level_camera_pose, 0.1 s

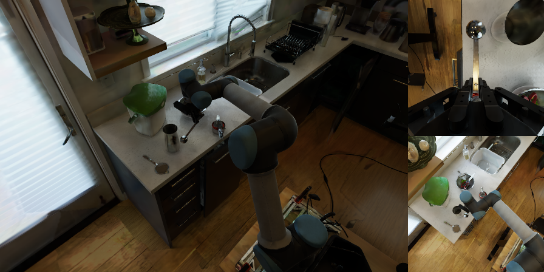R -44 865 935, 11 99 9, -73 2 69, 10. Camera 1079, 0 73 69, 100 0 0
R489716484511599509427502569010

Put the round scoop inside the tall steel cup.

R476694486530590530430500571000
